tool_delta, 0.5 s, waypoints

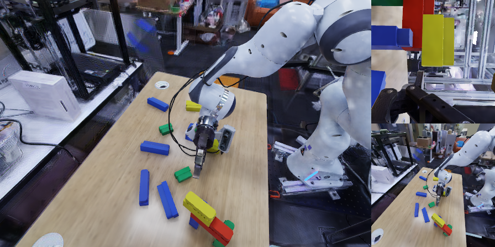R 59 519 291, -23 0 -97, -1 -100 0, 87. Camera 686, 3 72 69, 100 -5 0

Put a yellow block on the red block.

R501500502500500500501
